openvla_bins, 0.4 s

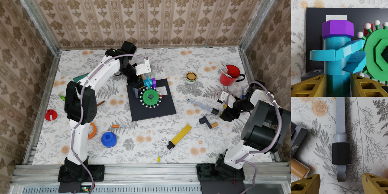R 381 69 1003, -37 25 89, 50 -76 42, 48. L -18 -72 1010, 51 39 76, 18 82 -54, 26. Camera 965, -2 -50 -87

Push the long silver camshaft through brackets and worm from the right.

125 130 136 128 128 128 132 128 128 128 128 128 128 0
